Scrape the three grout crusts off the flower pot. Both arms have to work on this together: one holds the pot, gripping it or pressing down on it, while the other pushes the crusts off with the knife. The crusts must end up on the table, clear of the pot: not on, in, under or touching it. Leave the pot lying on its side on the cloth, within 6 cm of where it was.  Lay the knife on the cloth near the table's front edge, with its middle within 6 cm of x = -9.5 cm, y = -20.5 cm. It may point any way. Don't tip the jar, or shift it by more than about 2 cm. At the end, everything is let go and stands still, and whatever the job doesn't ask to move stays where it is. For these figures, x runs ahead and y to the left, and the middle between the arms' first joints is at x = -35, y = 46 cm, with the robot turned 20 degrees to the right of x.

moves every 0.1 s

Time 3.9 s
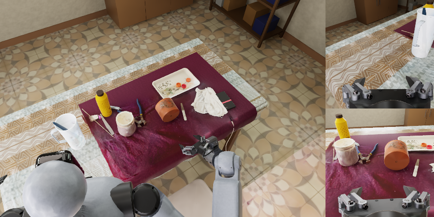C553 R524761397454557568584502555090e547733259 L309761355518557580598498479090e338731216

R501503507499501499500 L505497503500501500500
R503505514498502499500 L510495507501502500500
R505510527496503498491e522480524 L524488516502504499490e488482502
R509515537495505497491e528473534 L534483523502506499490e482476505
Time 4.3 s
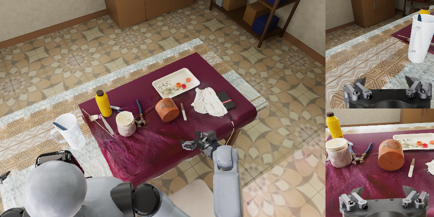C553 R525763403458560568586502552088e552730263 L313758359521555581597497477087e337729217

R509520540493506496487 L547479529501510500482
R510520542492506496492 L553475534502510499488
R509517544493506497489e525469551 L558473536504511499482e464488524
R511520543493506496492 L559474536504511499488e461481529
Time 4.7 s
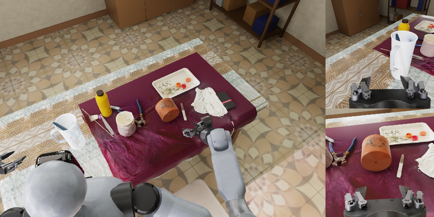C553 R529771423468569565590502543071e563719285 L337747374534551579593496463064e322723226

R511521542493506495488 L561482534502511499482
R511519542493506496492 L563485534503512499488
R510521540493505496489 L565488533503512498483e458481549
R510522539494506497493 L565491532503511498489e460477556
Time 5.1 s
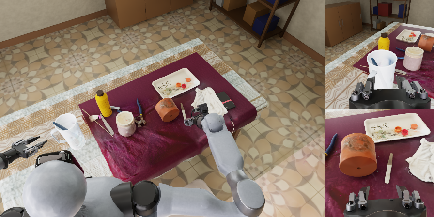C553 R533778441477576561594501535058e568710307 L362740389547546575586496449044e305717246

R505525534496504498490 L565499530502511499484
R502528530497502498494 L567501529502511499489
R500523520498502499494 L567506528502510498486
R499518512 L566509527502510498491
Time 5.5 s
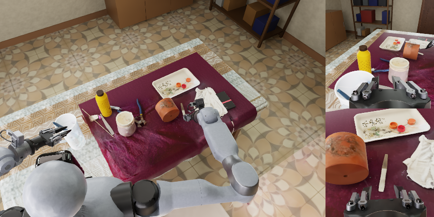C553 R533788451480579559595500532049e567710321 L389740401558542570578497437027e293711275

R500510506 L565513527502510499487
R500505502 L564513528502509499491
L563514528501508498488
L563514528501508498492
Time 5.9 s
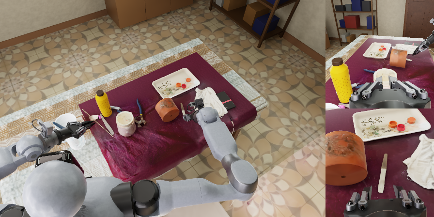C553 R533789452480579559595500532048e567710323 L417744413568538563569497428012e294708310

L562516528501507499493
L560517529502506499500
L560518529502506499500
L559519530501505500500
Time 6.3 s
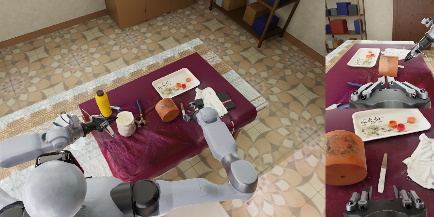C553 R533789452481579558595500532048e567710323 L440749422574535558562498422005e304710338

L558520530501504500494
L558520530501503499494
L557522530500502500500
L556523530500502500500e554504543
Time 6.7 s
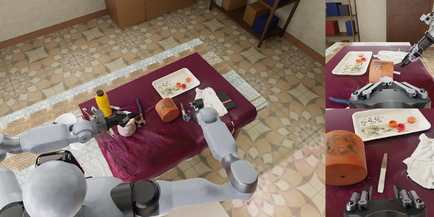C553 R533789452481579558595500532048e567710323 L468757434578533553557498418000e326716361

L556522531e556503537
L555524531501501501500
L548521527
L540519524500501500500
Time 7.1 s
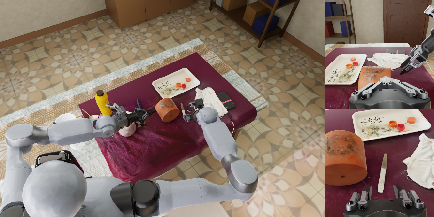C553 R533789452481579558595500532048e567710323 L490765444579533552555499416000e348719373

L527513518
L516509513e522497507
L506505507e511494504
L501502503
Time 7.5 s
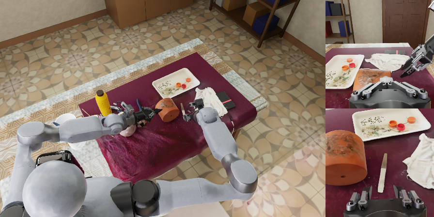C553 R533789452481579558595500532048e567710323 L497768448579533551555499416000e356719375

L498500502
hold
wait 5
R499505504
R497510508
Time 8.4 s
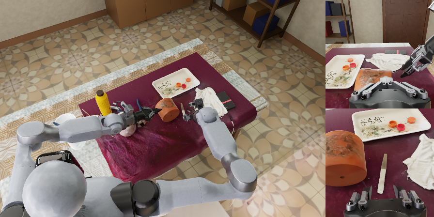C553 R533790453481579559595500532048e567710324 L496768448579533552555499416000e356719375

R494520515500499500488
R493528522500499500488
R495527518500500499489
R497521514500501499495
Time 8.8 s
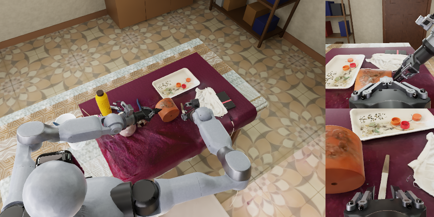C553 R529800461480578559595499532035e565712334 L496768448579533552555499416000e356719375

R498514509
R498510507e496494513
R501505503500500500466e498492508
R502504499499500499466
